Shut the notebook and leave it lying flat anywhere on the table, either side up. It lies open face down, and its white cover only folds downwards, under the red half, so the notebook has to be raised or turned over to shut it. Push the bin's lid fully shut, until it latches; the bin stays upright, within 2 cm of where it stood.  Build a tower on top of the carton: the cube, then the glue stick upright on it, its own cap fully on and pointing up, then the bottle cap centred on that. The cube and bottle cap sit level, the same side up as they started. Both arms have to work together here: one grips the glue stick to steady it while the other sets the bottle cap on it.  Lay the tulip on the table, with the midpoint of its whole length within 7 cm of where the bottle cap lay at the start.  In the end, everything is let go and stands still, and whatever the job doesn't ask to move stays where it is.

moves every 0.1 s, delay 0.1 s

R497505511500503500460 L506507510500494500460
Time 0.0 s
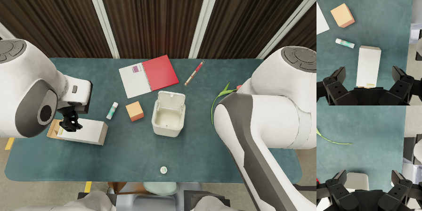C568 R555646291500600498494498400085e550561174 L428646298499600501499501400085e426560180

R495510522500506500460 L511514521500487500460
R492516535500510500460 L516520530499482499460
R489522544498512500460 L520525535498480499460
R487524546497513501460 L519525536498480499460
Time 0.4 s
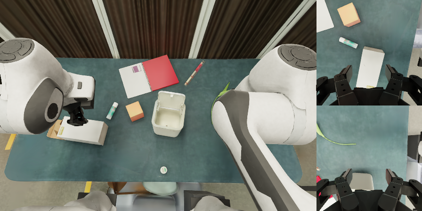C568 R554647296500600500488500401060e550559178 L431648302499600502510502401057e427559184

R487525548497513501460 L518525536498480499460
R488525550497514501460 L517524536498480498460
R488525551498514501463 L517523536498480498468
R492519539498511501472 L513517527498485498478
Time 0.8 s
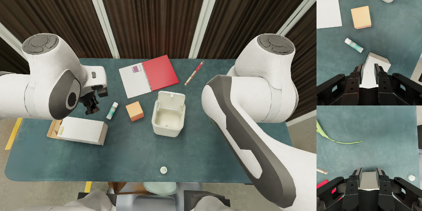C568 R551653308499600499476499403024e550554193 L436655312499600502528502404018e429555197

R491519539498511501481 L513517527498485498488
R491520541499512501490 L514518529499484498500
R489521546499513500500 L516520532499481498500
R491518537499510500500 L513517525499486499500
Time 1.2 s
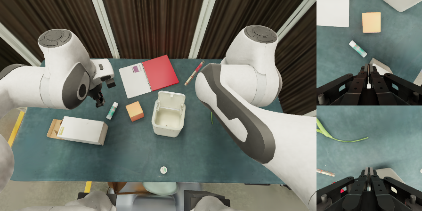C568 R549658318499600499466498406001e550552207 L439659319499600501542501409002e430553207

R490521539498511501500 L514519526498485498500
R490522541499512501499 L515520529499484498499
R490524546499513501499 L516522532499482498499
R492520537499510501499 L513518526499486498499
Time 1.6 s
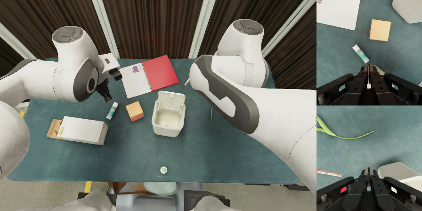C568 R546662328499600498457498410001e550553219 L443663325500600501555501417002e430552216

R491522539499510500499 L514520527499485499499
R489523541499511500499 L514521529499484499499
R488525546499513500499 L515522532499482499499
R491521537499510500499 L511519526499487499499
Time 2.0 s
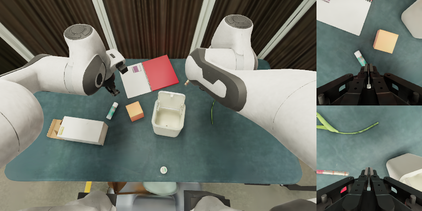C568 R543667338497600498447497415001e550555231 L447668332501600501567500426002e430553226

R490523538499510499499 L511520528499486500499
R489524540499511499499 L511521530499484500499
R486526545500512499499 L513523533499482501499
R488522536500509499499 L510519527499487501499
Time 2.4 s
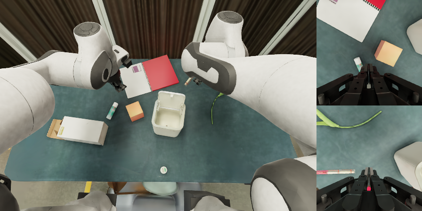C568 R540672347496600497439496421001e551558241 L451672339503600500578498437002e430555235

R487524538499509499499 L511521528499487501499
R486526540499511499499 L513522530499485500499
R484527545500512499499 L515524533500483500499
R487523536500509498499 L512520527500487501499
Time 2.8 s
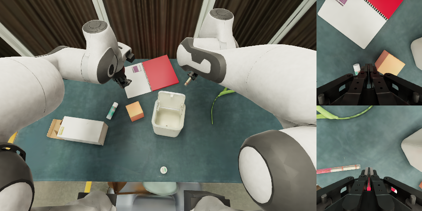C568 R537677357495600497431495428001e550563251 L454677346503600500586497450002e430557244

R487525537500509498499 L514522528499487501499
R487526539499511498499 L515523530499485501499
R486527543500512498499 L515524533500483500499
R486530546499513498499 L517528538500481500499
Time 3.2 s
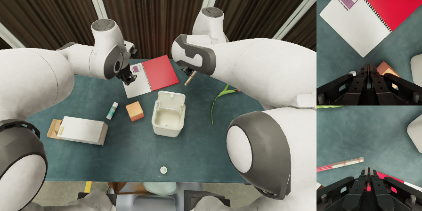C568 R532683366495600498424495435001e549569260 L458681353504600500593496463002e431561252

R485532547499513498499 L517531540500479501499
R488530541498511498499 L514529538499481501499
R488530540498511498499 L515531539499480501499
R488529539498511498499 L516532541500479501499
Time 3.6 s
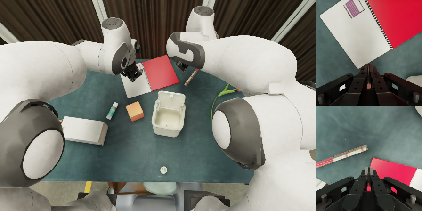C568 R528690378494600499417495445001e547578270 L464688361505600500598495482002e432567262

R490525533498510498499 L513528537500482501499
R489526533497510498499 L515531538500481502499
R488527533497511498499 L515532539500480502499
R491522527498509498499 L511527532500484502499
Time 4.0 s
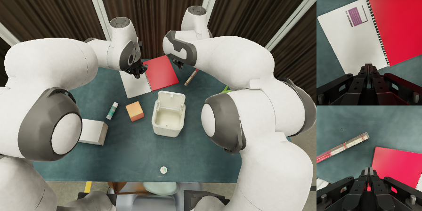C568 R524696387494600499412495453001e545588278 L468694370506600501600494502002e435574270

R491524526498508499499 L510528530500485501499
R492524523498508499499 L509527527500486501499
R494521519498507499499 L507524524500487501499
R494521517498506499499 L507524521500488501499
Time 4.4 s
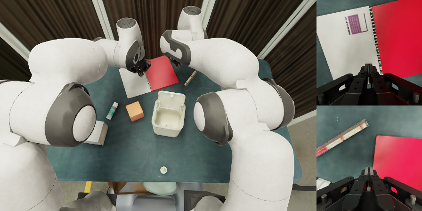C568 R522702393495600499408495460001e543597283 L471701377505600501598494517002e438581277

R494520513498506499499 L506523518500490501499
R495518511498505499499 L505521515500491501499
R495516509498505499499 L505519513500492501499
R496512506498504500499 L504515511500494500499
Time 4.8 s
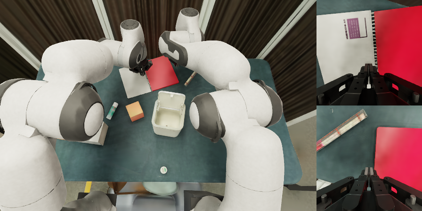C568 R521706397495600500407495465001e542603285 L473706381505600501597495526002e440586280

R497511504498503500499 L503514509500495500499
R498511503498502500499 L502514507500496500499
R498512502498502500499 L502515507500496500499
R498514502498502500499 L502516506500497500499
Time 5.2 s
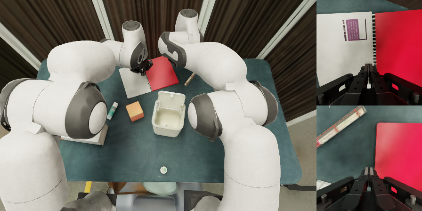C568 R521708398495600500406495466001e542606287 L473708382504600501596495529002e440588282

R498513501498502500499 L503514506500497500499
R498510501498502499499 L503512506
R498507501 L502509505
R498505501 L502507505
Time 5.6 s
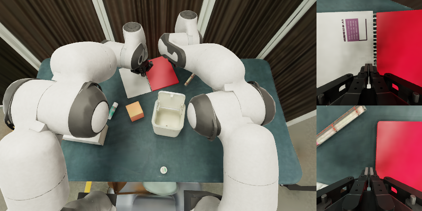C568 R521711398495600499406495467001e541607287 L473710382504600501595496530002e441590283

R498504500 L502506504
R498505499 L502506504
R498505500 L502506503
R499504500 L502505503
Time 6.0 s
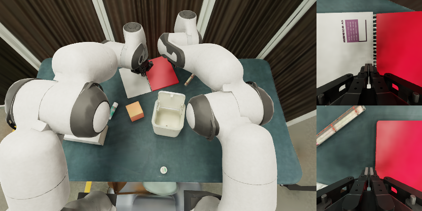C568 R520711398496600499406495468001e541608287 L474711383504600501595496531002e441590283

R500502500 L501503502
hold
hold
hold
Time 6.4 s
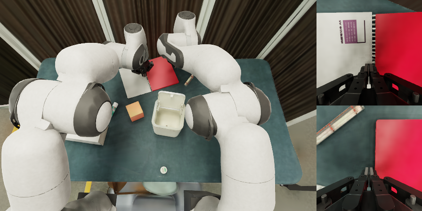C568 R520712399496600498405495468001e540610288 L474712384504600501595496532002e442592284

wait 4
L500499498
L500499498
L500499498
R500503500 L499503499
R501507501 L498506500
R501509501 L498508500
R501511502 L498509501
R501511502 L499509501
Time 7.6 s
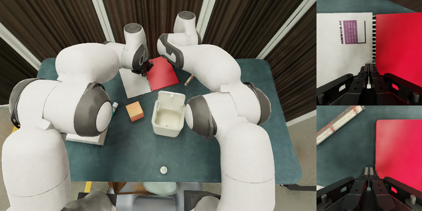C568 R520713398496600498405495468001e540610288 L474713384504600501595496532002e442592284

R501510503 L499509502
R500509504 L499508502
R500508505 L500507503
R500507506 L500506503
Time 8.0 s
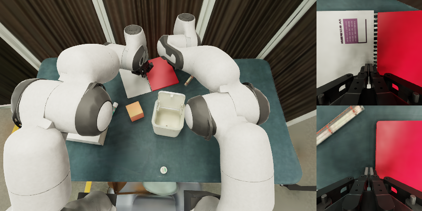C568 R520715398496600496405495468001e540611288 L474715383504600501595496532002e442593284

R500507507 L500506503
R500507507 L500506503
R500507507 L500507503
R500508507 L500507503
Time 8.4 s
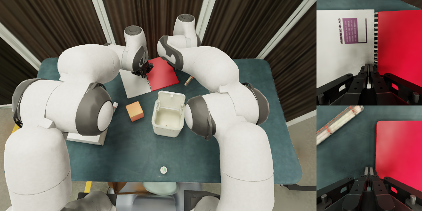C568 R520716397496600496405495468001e540612288 L474715383504600501595496532002e442593285

R500508507 L500507503
R500507508 L500506504
R500506508 L500505504
R500506508 L500505504
R500506508 L500505504
R500506507 L500505504
R500506507 L500505504
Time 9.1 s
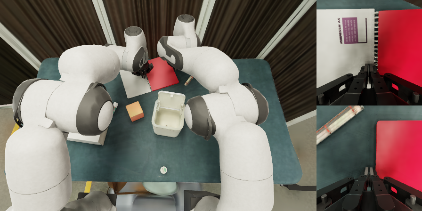C568 R520716397496600496405495468001e540612289 L474716383504600501595496532002e442593285

R500506506 L500505504
R500506506 L500505503
R500506505 L500505502
R500506504 L500505501
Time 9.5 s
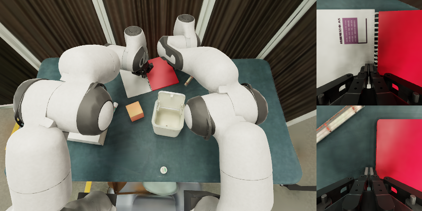C568 R520716398496600497405495468001e540613289 L474716384504600501594496532002e442594285

R500500500500500500499 L500500500
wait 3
L500501500
L500502500
L500503500
L500504500
L500504500
L500504500
L500504500
L500504500
L500504500
L500504500
L500504500
L500504500
L500504500
L500504500
L500504500
L500504500
L500504500
R500497501 L500500500
R500495502501500501499 L501497500
R499496501 L501498500
R498497501 L502499501
R498497501 L502499501
R499497501 L502499500
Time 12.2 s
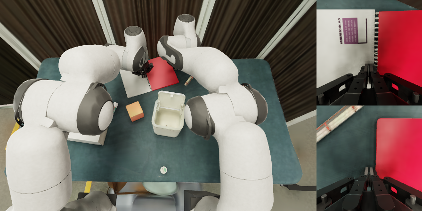C568 R520716398496600497405495469001e540613289 L474716384504600501594495533002e442594285

R499497501
R499497501
R498497501
R499497499
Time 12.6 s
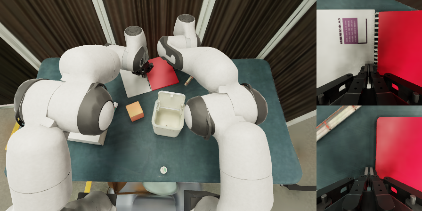C568 R520716399495600498405495469001e540613289 L474716384504600501595496532002e442594285

R499497498
R499497498
R499497497
R500497497
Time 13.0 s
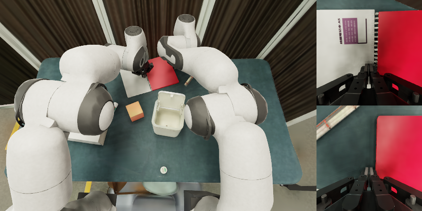C568 R520716400495600498405495469001e540613289 L474716384504600502595496532002e442594285

R500497497
R500497497
R500497497
R500498497
R500498497
R498499497 L502499500
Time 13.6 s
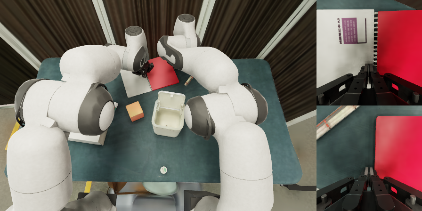C568 R520716399495600498405495468001e540613289 L474716384504600502595495532002e443594285

R497499497 L503499500
R495500496 L506499502
R493500496 L508499503
R493500497 L506499503
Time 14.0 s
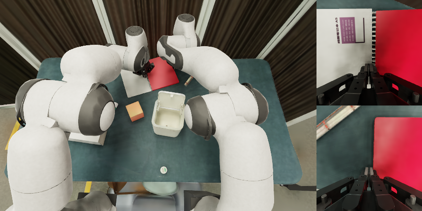C568 R519715399495600498405494468001e540612288 L475716385505600502595495532002e443594285

R493501497 L503499502
R493501497 L502499502
R493501498 L502499502
R493501498 L502499502
R493501498 L502499502
R493501498 L502499502
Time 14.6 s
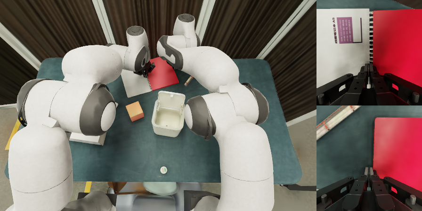C568 R519715399495600498405494468001e540612288 L476716385505600502595495531002e443595285

R493501498 L502499502
R493501498 L502499501
R494501498 L502499501
R494501498 L502499501
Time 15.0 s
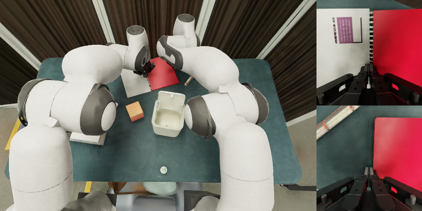C568 R519715399495600498405494468001e540612288 L476716385504600501595496531002e443595285

R494501498 L503499501
R494501498 L502499501
R494501498 L502499501
R496499497 L502494500502499498499
R497498497499500501499 L501488499503499496499
R498496494498500505499 L503477497505499489499
R499494492496500509499 L504465495507499483499
R500493490495500513499 L507455493510500477499
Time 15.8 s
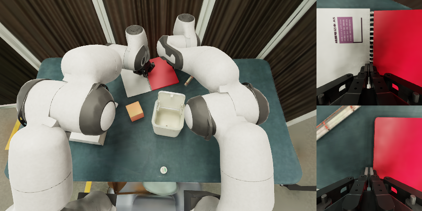C568 R519715398494600498405494468001e541611288 L476715385508600501594492532002e442594285

R498493488493499517499 L509448489511500474499
R497493486492499519499 L512447485512501473499
R495493486492498520499 L515450482512501473499
R494493487492498520499 L517456480512502474499
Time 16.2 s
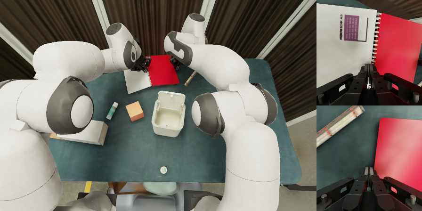C568 R522714396482598494407481470001e546610289 L478704387533594510588465533002e431587282

R494493489493498520499 L518462479512502475499
R493493493495499515499 L514475479509502483499
R493494496496499514499 L514481479508502485499
R494495498496499513499 L514485480508503486499
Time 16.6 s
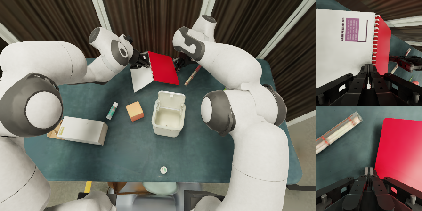C568 R522714393468594489410466471001e551610289 L481693386556580519575441529002e419583279

R495495498496499513499 L514487481508503487499
R497495500497499512499 L513491483507503487499
R499495502497499511499 L512496484507502489499
R501494504498499510499 L511498484506502489499
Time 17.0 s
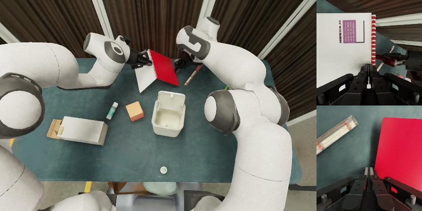C568 R521714391461591485413458472001e554611289 L485687385568569524564428525002e412583278

R502494505498499509499 L510499484506502490499
R501494507499499508499 L508502484505503493499
R502493508499499509499 L508502484507503489499
R503493508499500509499 L508501484509502485499
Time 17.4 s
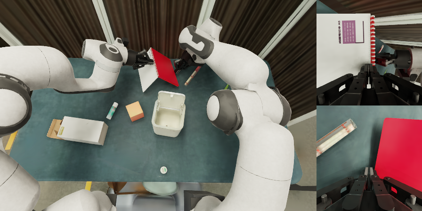C568 R521714389457589483416454473001e556611289 L487685385576559527554419522002e404587279

R503493509499500509499 L508503484507502488499
R504494509499500507499 L505506484505502493499
R504494510500500506499 L505507484504503498499
R503495510500500505499 L507504484503503501499
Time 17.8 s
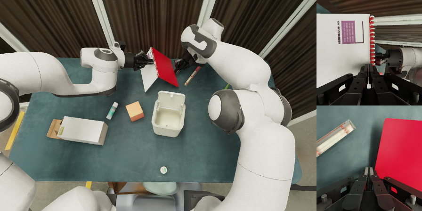C568 R521713389454587482417451474001e557612289 L487685385583547530543412519002e396593279

R503495510500499505499 L508503484503503503499
R503494511501500504499 L508503484502503503499
R504493513502500503499 L506504485502502503499
R503491513503501502499 L502505487501501503499
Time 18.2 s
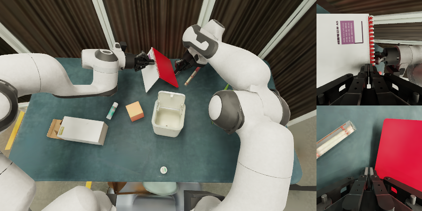C568 R521715389451585480419447474001e558615290 L488684384584546529543411516002e395594279

R502490510 L498504491
R499491505 L496502495
R498494501 L496500499
R497497498 L498499500
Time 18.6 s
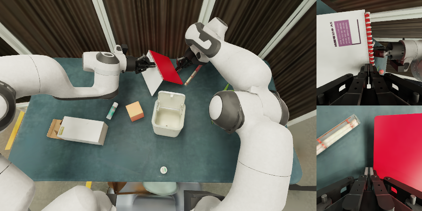C568 R522713392450585483420447473001e558617290 L489686381584547529544412515002e395593279

R498500497
R499500496 L502499500
R499501497 L502500500
R500501497 L502500501
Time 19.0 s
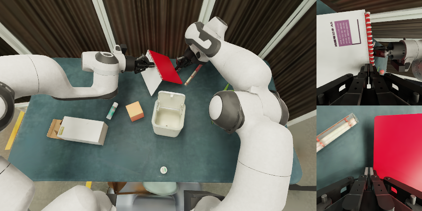C568 R522712392449584483420446473001e558617290 L488685381583547529545412515002e394593278

R500501497 L502500501
R500501497 L502501501
R500500498 L502501501
hold
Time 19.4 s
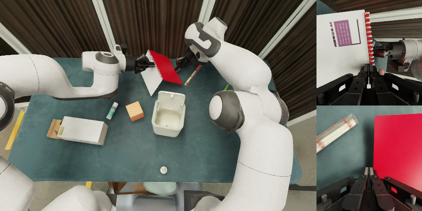C568 R521713392449584483420446473001e558617290 L488685381583547529545412515002e395593278

hold
R501498500 L500502501
R500498500 L500502501
R500498500
hold
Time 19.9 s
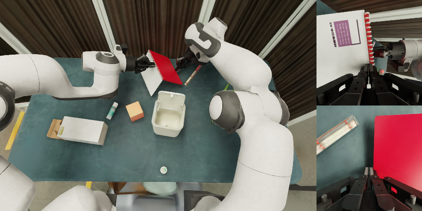C568 R522712391450585482420447473001e558616290 L489685381583547529545412515002e395592278

hold
R498500500
R498500500
R498500500
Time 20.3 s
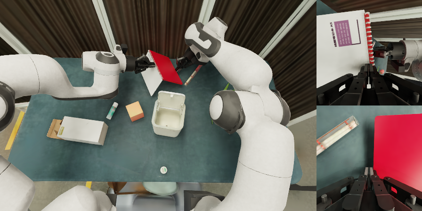C568 R522712391450585483419447473001e558615290 L489685381583547529545412515002e395592278

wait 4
R498496500500500498499 L498501500498500502499
R497494500501500496499 L495501500497500505499
R496482500502499492499 L490496497496500510499
R496472498503499489499 L486491495494501514499
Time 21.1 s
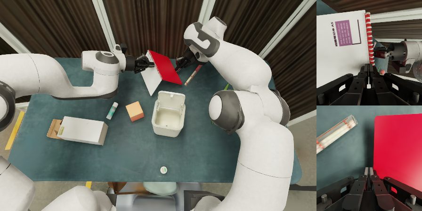C568 R521712392451586484418449473001e557614290 L487685381582549530547413516002e397590278

R495461496504499485499 L482488490493502518499
R493454493505499483499 L479486486492503520499
R489451490505498483499 L476488482492503520499
R486451487505498483499 L474491480491503520499
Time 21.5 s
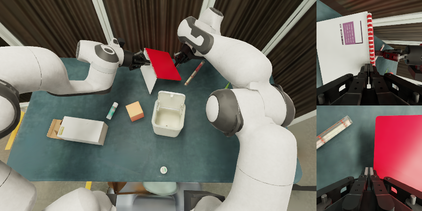C568 R520701393462592488412461472001e553605287 L481682382572563528559422521002e405581273

R489467488503498487499 L483496481493503514499
R486471487503498487499 L484500481492502514499
R484474487503499486499 L485503481492502515499
R487485490503499488499 L491504484492502511499
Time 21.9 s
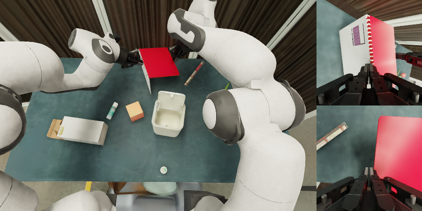C568 R516687391475596492408473470001e547593281 L472679379560576525572435524002e413572267

R484485491503499488499 L491503485493502511499
R484487492503498489499 L492503486493502510499
R484489493503498490499 L492503487493502510499
R488494495502498492499 L496502489494502508499
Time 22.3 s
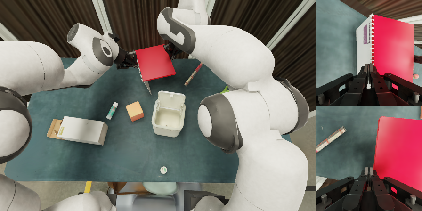C568 R511680388484599494406483470001e543588277 L467681376551584521579445527002e417570265

R489498496502499493499 L498502490495502506499
R491501496501499494499 L499502491495501506499
R491504497501499494499 L499502492495501505499
R492505497501498494499 L500502493495501505499
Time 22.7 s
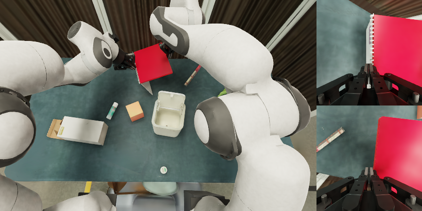C568 R508675387488599496406488470001e540585275 L464682375544588518583452528002e419569264

R493506498501498494499 L500501493496501504499
R493506498501498494499 L500500494496501504499
R494506498501499494499 L500500494496501504499
R494506499501499495499 L500499494496501504499
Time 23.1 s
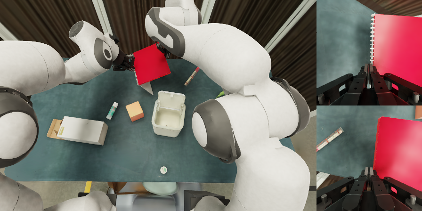C568 R505673386491600497405491469001e539584274 L462684374541590516585456529002e420569264

R497508500500499495499 L502498495497501503499
R500510501500498496499 L503496496
R502512501500498496499 L504495497
R502513501500498496499 L504495497
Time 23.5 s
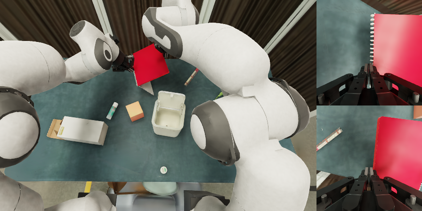C568 R503672385492600498405492469001e538583273 L461684373539591515586459529002e420569264

R502513501500498496499 L504495497
R501512501500498496499 L504496497
R501512502500498497499 L504496497
R501512502500498497499 L504496497
R501512502500498497499 L504496497
R501512502500498497499 L504496497
R501512502500498497499 L504496497
R501512502500498497499 L504496497
R501512502500498497499 L504496497
R495519500500498497499 L498501495497501503499
R489525498500498497499 L492505493496501505499
R481532495500499497499 L484512490495500508499
R475537495500499497499 L479517488494500510499
